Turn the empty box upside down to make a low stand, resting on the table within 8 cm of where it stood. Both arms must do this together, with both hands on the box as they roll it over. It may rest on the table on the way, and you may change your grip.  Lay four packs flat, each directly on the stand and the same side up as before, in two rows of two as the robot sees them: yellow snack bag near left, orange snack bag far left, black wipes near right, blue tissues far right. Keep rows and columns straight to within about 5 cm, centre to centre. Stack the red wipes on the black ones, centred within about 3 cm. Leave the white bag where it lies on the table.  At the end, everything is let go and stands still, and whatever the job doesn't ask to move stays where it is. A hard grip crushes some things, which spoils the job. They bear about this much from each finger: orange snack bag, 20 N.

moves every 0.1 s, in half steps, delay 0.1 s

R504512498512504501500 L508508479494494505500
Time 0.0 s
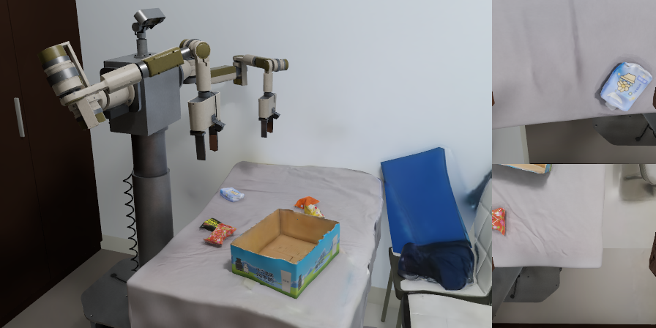C520 R478624609503600500467501406084 L527665799500600499469499405084

R508520496522510504500 L514516455488488513500
R513540490540518507487 L527528420480480520488
R520556487554524508487 L536536392474474525488
R523576480561532509495 L539542382472476524495
R528588476564536508500 L542544379473476520500
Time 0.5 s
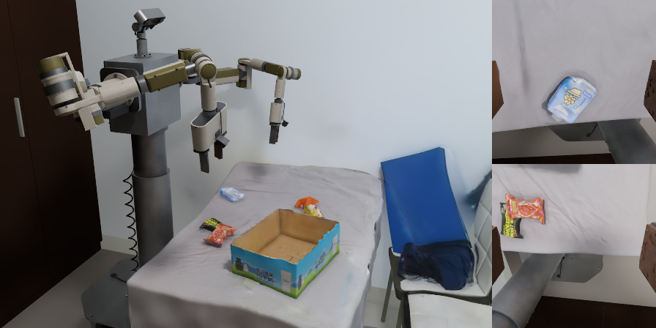C520 R481634608500594533453529417073 L535671780488597480486478403074

R532602471560542507500 L541546376477476518500
R536614469557544508500 L542546374478476516500
R534618468549544505500 L541544373478476513500
R535620467542546504500 L540544375478476513500
R533620467538546503500 L540544375478476513500
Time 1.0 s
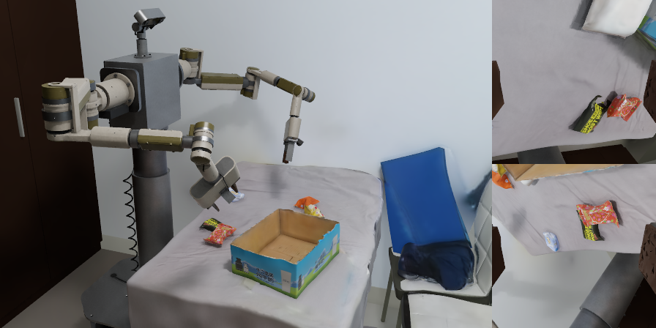C520 R492661602518566573428560465072 L549682747484588454511456411074

R535622467535548504500 L541546373478474513500
R534622468532550504500 L539546372479470514500
R536620469530552503500 L538546373479468514500
R532612471529552502500 L536544377478468516500
R528606473529552502500 L534542383478466519500
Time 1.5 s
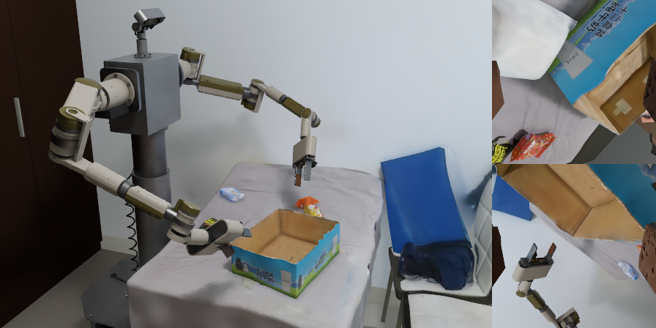C520 R503691593553542573424562520072 L562692714492574433539441430074

R517576480520540503500 L522532411484472518500
R508550489513526502500 L511524438489482514500
R506520495507512500500 L503512470494492508500
R500508497 L493506490
L494502498
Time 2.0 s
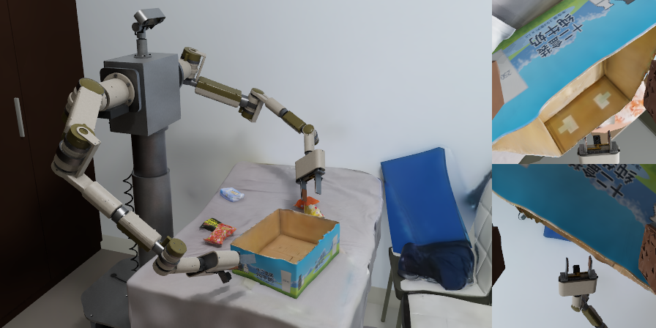C520 R506706590571533562432556548072 L568698698498565424557439445074

R501498496 L494502498
R502498497 L494502498
L495502496
L497502498
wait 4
R506512509 L501516488503494502500
R511526516 L503532480506490502500
R521546531 L505558461509486504500
R530562543500502503500 L509578449511480508500
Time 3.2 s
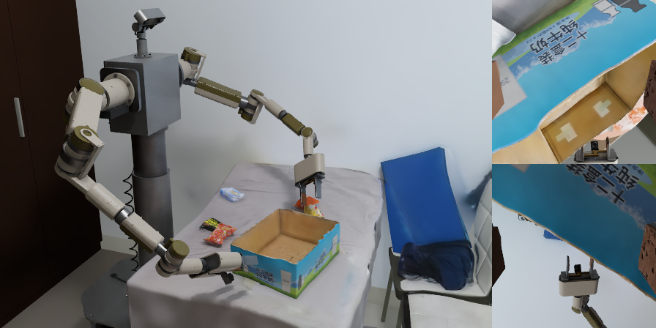C520 R508709591571533562432556548072 L568703695500568426562442447074

R533554553 L497574435511480508500
R533542555 L489566432511484508500
R526524542 L482540444506492505500
R519510532 L480518457502496501500
R513504522 L483506472
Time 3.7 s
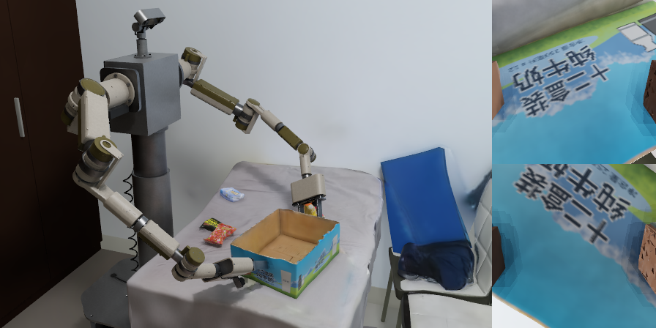C520 R516719603571534562432555548072 L567718681506574433572450452074

R510502517 L487502480
R506500509 L493500490
L498500496
L497500498
hold
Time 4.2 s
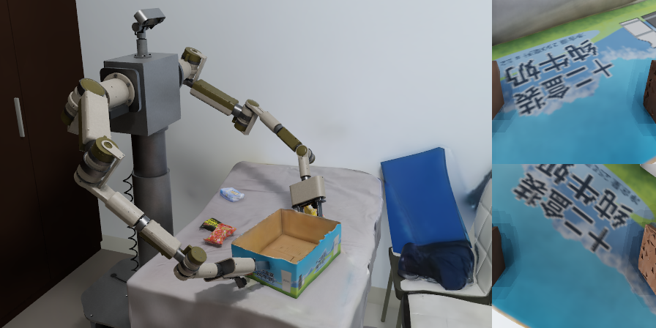C520 R517720604571534561432555549072 L568719678508574433573450454074

L497500498
L497500498
hold
L496500499
R502500504 L495500496
R502500507 L496500495
R499460504500498503500 L492460497500500503500
R498420503502498504500 L488420499501500506500
R497408498505496504500 L486408499500502507500
R494414498508492506500 L483416500499502512500
R494424498510492510500 L477426500500500517500
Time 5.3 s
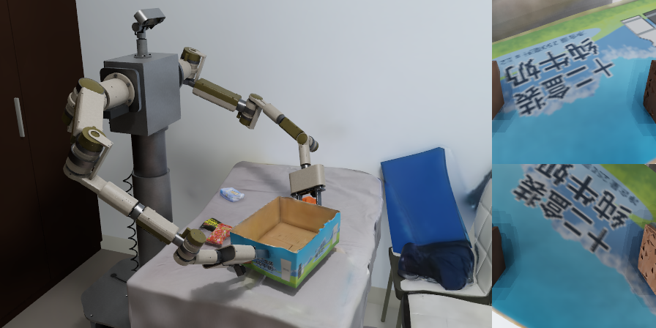C520 R516707603569536563429551549072 L565705679504574433576454453074

R494428498513492512500 L473432502499500522500
R491438498514490515500 L468440503498500526500
R488444499515488516500 L465446503498498529500
R488450499517488518500 L463450502497496530500
R490456500518490519500 L463456502496496532500
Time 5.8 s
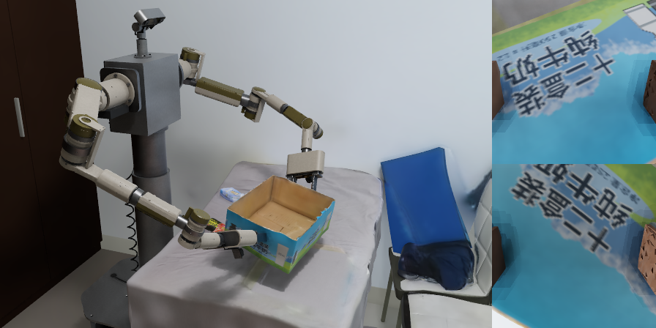C520 R513691602558536573419533548072 L557690680488573433585472455074

R490462503519490522500 L465462503496496535500
R490466503520490523500 L464466505495494536500
R491468506520492523500 L466472505495494536500
R491472508519492524500 L468474506495494536500
R493476510519494524500 L471478506494492538500
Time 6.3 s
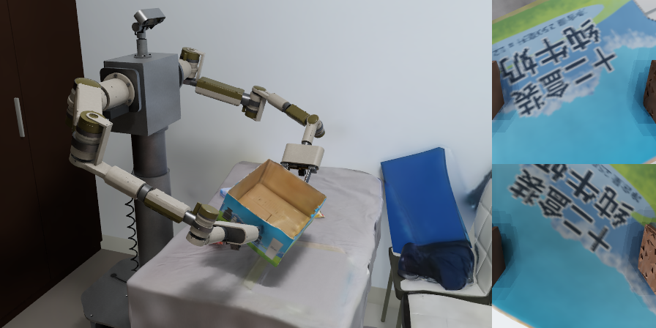C520 R510682602544532584411506544072 L548681682469563429591499459074

R493480510520496523500 L472482507494492538500
R492484511522496524500 L475486506494492538500
R494486511521498526500 L476486505494492538500
R494490511520500527500 L479490504497492538500
R493492512521500528500 L481492506497490538500
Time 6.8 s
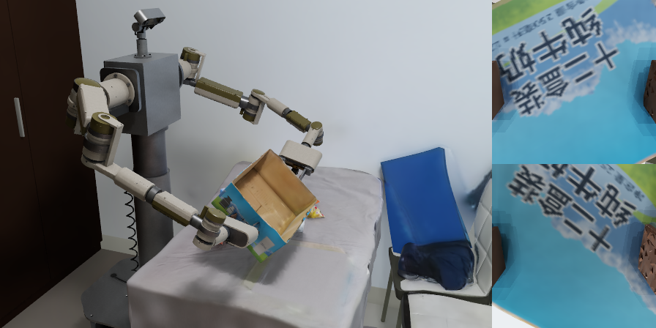C520 R507677604534525591411477540072 L542677684455546423589528465074

R493494512522500527500 L484494505497490538500
R496496512521502526500 L486498505498490539500
R497500510520504527500 L487500500498490539500
R496502509521504528500 L487502500499490537500
R497504508521504528500 L490504500499490537500
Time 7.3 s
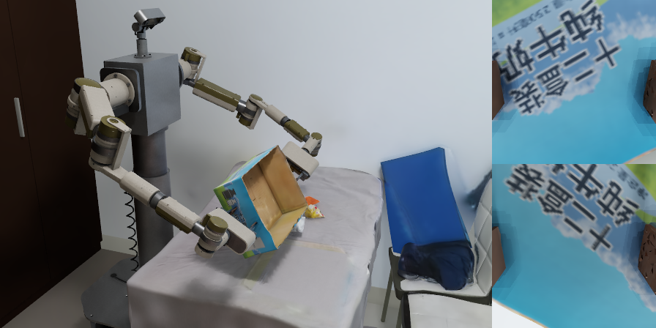C520 R505675605532515594422449535072 L538676686450527418578556471073

R498506506521504528500 L493506500501488538500
R500508507520506527500 L495508496502488537500
R501510506518506529500 L495508496502490537500
R500510503520506530500 L496512495503490535500
R503512502520508530500 L499514492503488535500
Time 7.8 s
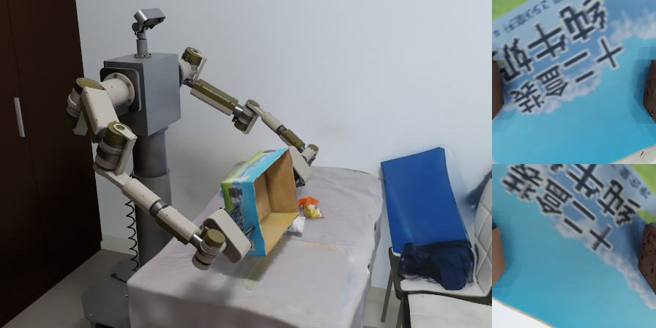C520 R505677606534506594441424527072 L538677686453511412557580480073

R502516501518510529500 L500514493506488535500
R503516500517510530500 L502514491508488536500
R502516497517508530500 L501514488508490536500
R502516497517508530500 L501516488509490534500
R505518496517510530500 L506516489510490533500
